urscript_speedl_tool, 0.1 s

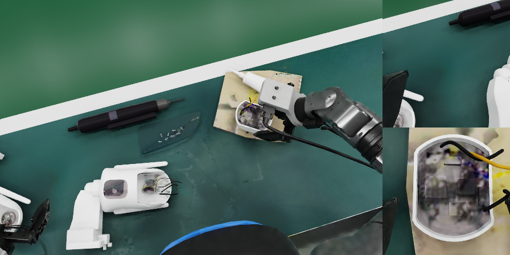R 155 648 234, -55 82 17, 31 1 95, 81. L -281 531 42, 8 60 80, 100 -2 -8, 82. Camera 691, 0 95 31, 100 0 0

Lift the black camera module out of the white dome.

speedl(in_tool([-0.016, 0.005, 0.023, -0.01, -0.02, 0.03]), a=5) # right
rq_move(13) # right
speedl(in_tool([-0.001, -0.007, 0.000, 0.04, 0.00, 0.00]), a=5) # left
rq_move(0) # left
